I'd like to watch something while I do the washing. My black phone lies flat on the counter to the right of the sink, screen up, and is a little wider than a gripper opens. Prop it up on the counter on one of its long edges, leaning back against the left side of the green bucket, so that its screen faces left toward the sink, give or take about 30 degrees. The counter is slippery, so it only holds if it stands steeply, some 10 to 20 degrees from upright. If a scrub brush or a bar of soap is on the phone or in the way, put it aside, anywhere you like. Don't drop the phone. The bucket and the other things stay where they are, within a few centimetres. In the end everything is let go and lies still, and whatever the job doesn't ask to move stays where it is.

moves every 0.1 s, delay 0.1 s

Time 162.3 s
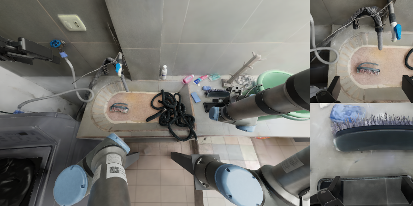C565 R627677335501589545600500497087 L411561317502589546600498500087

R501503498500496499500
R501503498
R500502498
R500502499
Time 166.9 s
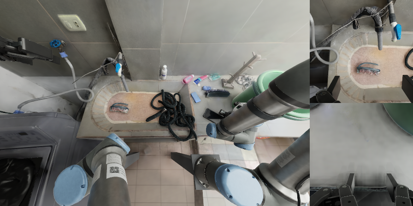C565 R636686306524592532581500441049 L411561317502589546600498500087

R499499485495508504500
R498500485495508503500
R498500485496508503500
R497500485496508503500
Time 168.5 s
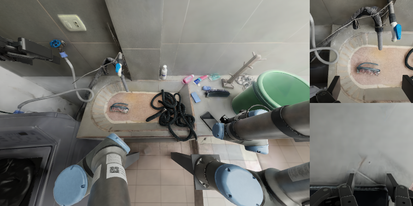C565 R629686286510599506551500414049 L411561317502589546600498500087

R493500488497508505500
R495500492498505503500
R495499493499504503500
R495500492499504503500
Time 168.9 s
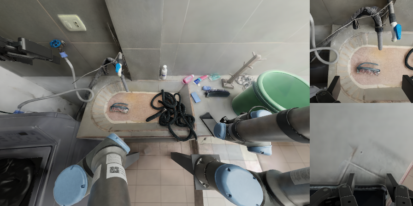C565 R627686282506600502545499411049 L411561317502589546600498500087

R494500491499505504500
R495500492498505503500
R496499493499505503500
R496499494499505502500
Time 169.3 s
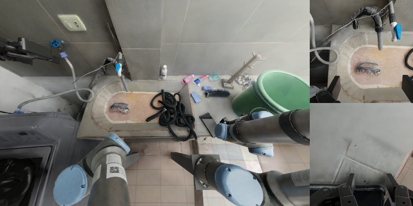C565 R625687279502600500539499408049 L411561317502589546600498500087

R497500496500503502500
R499496498
R502493500
R503489501
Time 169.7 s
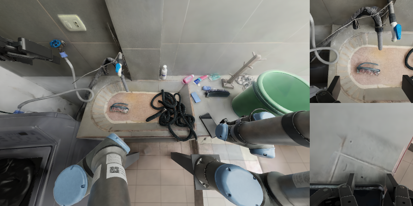C565 R625685278500600500537500407049 L411561317502589546600498500087

R502489501
R501488501
R500489501
R500493501
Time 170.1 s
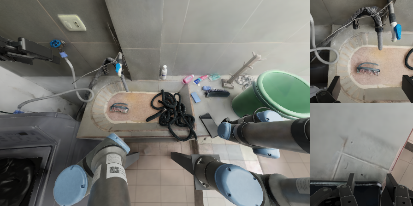C565 R625682278500600500537500407049 L411561317502589546600498500087

R500497501
hold
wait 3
R496500510
R484500535
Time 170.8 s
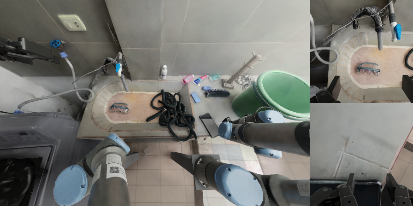C565 R625681279500600500537500407049 L411561317502589546600498500087

R465500566
R444500587
R430500589500501500500
R428500574
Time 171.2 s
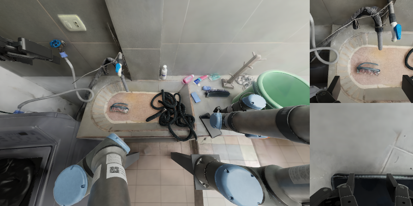C565 R608681307500600500536500407049 L411561317502589546600498500087

R446500548
R473500521
R494501505
hold
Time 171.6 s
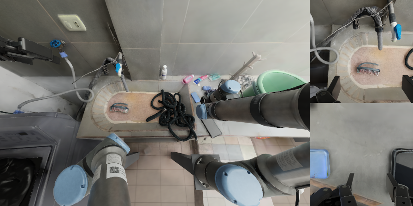C565 R594681319500600500536500407049 L411561317502589546600498500087

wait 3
R500504502
R499507504
R498511506
R498512505
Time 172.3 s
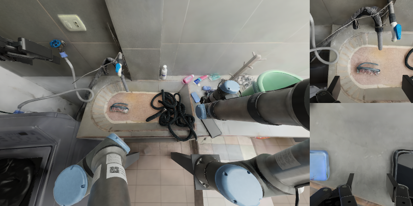C565 R594683320500600500536500407049 L411561317502589546600498500087

R499512501
R500510498
R502506493
R504503489
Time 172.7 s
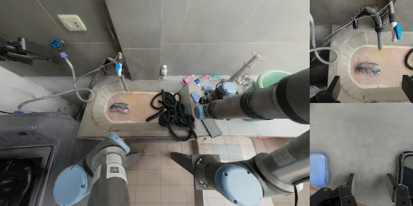C565 R594687319500600500536500407049 L411561317502589546600498500087

R505500486
R505499487
R505499488
R505500488
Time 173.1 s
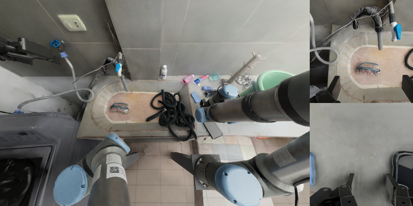C565 R596687314500600500536500407049 L411561317502589546600498500087

R505499488
R505499487
R505499487
R505500487
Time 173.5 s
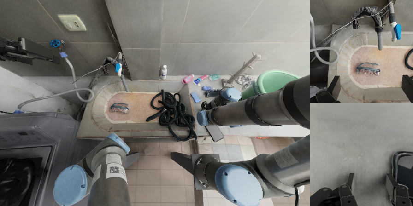C565 R598687310500600500536500407049 L411561317502589546600498500087

R505499488
R505499489
R502494495
R500491500
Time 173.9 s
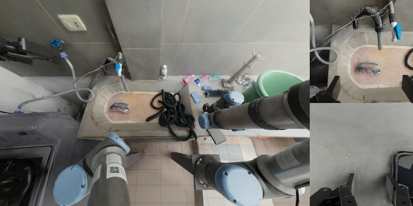C565 R599687306500600500536500407049 L411561317502589546600498500087

R499486502
R500486502
R503487499
R506489496501500501500
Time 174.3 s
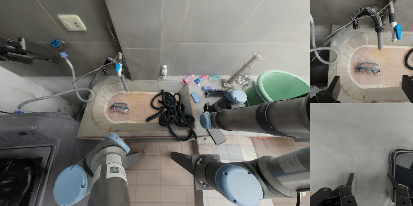C565 R599682306500600500536500407049 L411561317502589546600498500087

R510493493502500501500
R510496491503500502500
R511498492503500502500
R510497492503500502500
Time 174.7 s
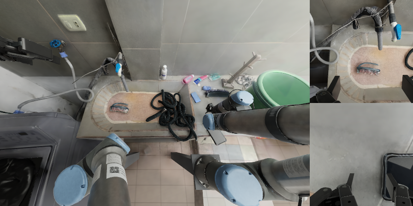C565 R603680304498600502536503407049 L411561317502589546600498500087

R511497492503499502500
R510497491503499502500
R511497491503499502500
R510497491
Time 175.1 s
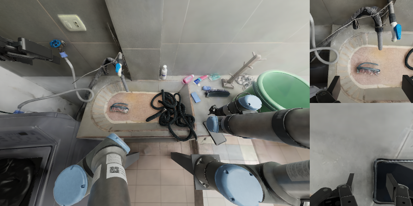C565 R607679300496600506537507407049 L411561317502589546600498500087

R511497492503499501500
R510497492503499502500
R511497492503499502500
R510497491502500502500
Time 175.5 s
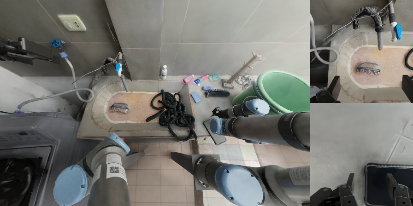C565 R611679297494599509537511408049 L411561317502589546600498500087

R511497492503500502500
R510497492503500502500
R511498492503499502500
R510498491502499502500
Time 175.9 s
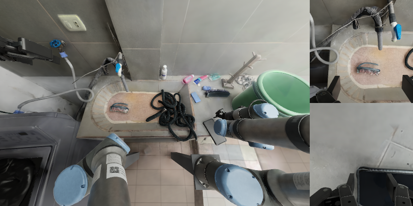C565 R615678294492599512537515408049 L411561317502589546600498500087

R510498491503499502500
R510498490504499502500
R510498490505499503500
R510498490505499503500
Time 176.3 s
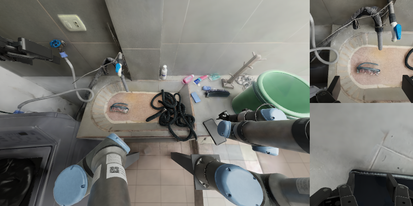C565 R619677291489598517538520410049 L411561317502589546600498500087

R509499490505499504500
R509499490505499503500
R508500489506498504500
R508499489507498504500
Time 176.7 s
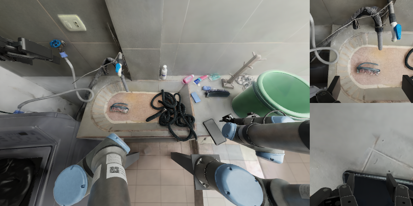C565 R622677287485596523538527412049 L411561317502589546600498500087

R508500489508498505500
R508500489508498505500
R507501489508498506500
R507500489509498506500
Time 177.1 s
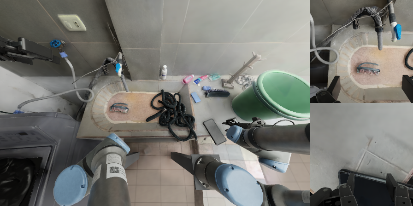C565 R625677283478592532539538416049 L411561317502589546600498500087

R507500489509498506500
R507500489510497506500
R506500489510497507500
R506501489511497507500
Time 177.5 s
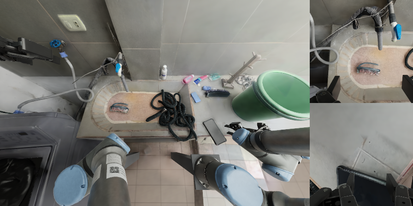C565 R627677279469585542538551423049 L411561317502589546600498500087

R505501488511498507500
R506501488511498507500
R506500488511497508500
R506501489511497508500
